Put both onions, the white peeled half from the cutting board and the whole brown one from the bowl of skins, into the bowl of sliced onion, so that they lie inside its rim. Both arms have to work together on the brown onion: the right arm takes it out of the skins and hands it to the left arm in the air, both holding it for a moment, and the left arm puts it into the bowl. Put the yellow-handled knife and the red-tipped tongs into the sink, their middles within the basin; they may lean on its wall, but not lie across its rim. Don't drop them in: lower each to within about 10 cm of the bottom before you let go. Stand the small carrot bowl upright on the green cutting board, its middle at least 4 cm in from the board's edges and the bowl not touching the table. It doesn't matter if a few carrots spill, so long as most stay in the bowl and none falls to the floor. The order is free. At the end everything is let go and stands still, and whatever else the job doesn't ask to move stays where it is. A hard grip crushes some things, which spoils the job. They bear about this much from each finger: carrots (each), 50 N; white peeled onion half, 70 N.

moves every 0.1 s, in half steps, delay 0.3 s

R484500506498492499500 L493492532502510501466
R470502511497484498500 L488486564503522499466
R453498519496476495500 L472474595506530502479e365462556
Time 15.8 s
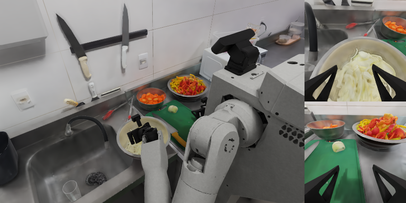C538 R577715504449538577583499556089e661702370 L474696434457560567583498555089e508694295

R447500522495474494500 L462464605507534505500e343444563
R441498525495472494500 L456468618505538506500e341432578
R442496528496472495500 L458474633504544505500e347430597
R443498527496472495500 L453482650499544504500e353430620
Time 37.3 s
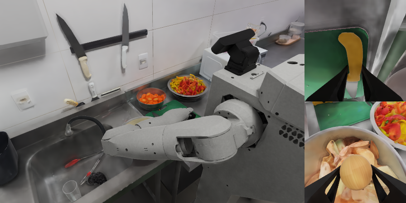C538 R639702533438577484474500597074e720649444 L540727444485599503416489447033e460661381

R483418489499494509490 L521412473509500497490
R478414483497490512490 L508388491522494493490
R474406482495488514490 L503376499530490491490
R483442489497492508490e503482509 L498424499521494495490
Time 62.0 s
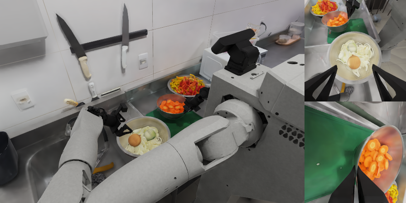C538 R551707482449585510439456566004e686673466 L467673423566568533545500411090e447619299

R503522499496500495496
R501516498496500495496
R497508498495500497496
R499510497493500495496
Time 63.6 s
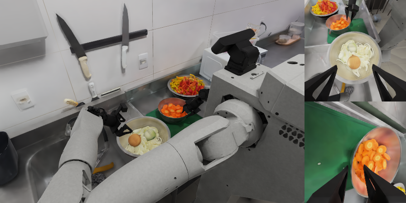C538 R553712483452588507438461568040e686674465 L467673423566568533545500411090e447619299

R543440498492496504500
R549430495487492513500
R553426490482488516500
R543456490487490508500
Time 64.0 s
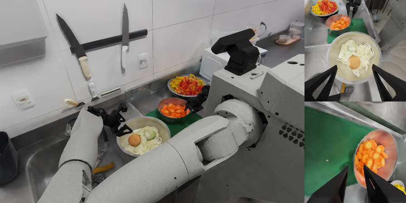C538 R557703481451587503438462569040e690670465 L467673423566568533545500411090e447619299

R524496492
R507510490
R502506494
R502502497
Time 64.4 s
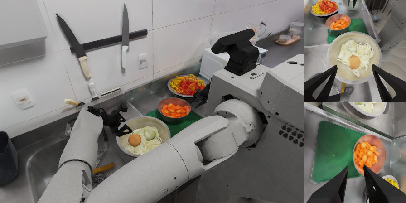C538 R564690482443582494438462568040e701660464 L467673423566568533545500411090e447619299

hold
Re500508493
Re499508494
hold
hold
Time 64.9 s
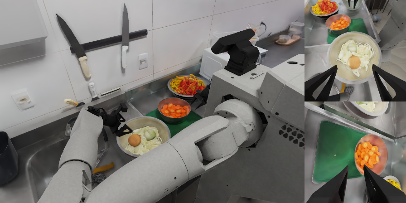C538 R565691480444583492437464569040e701660464 L467673423566568533545500411090e447619299

hold
hold
hold
hold
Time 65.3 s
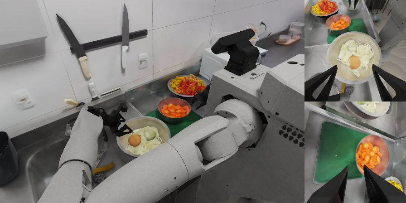C538 R565691480444583492437464569040e701661463 L467673423566568533545500411090e447619299

hold
hold
hold
hold
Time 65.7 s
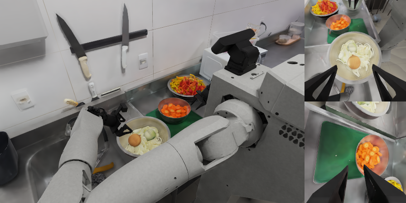C538 R565691480444583492437464569040e701661463 L467673423566568533545500411090e447619299

hold
hold
hold
hold
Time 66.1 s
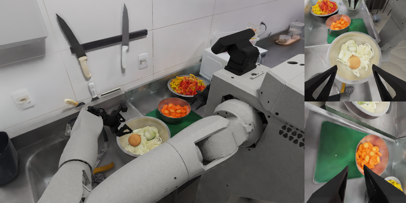C538 R565691480444583492437464569040e701661463 L467673423566568533545500411090e447619299

done
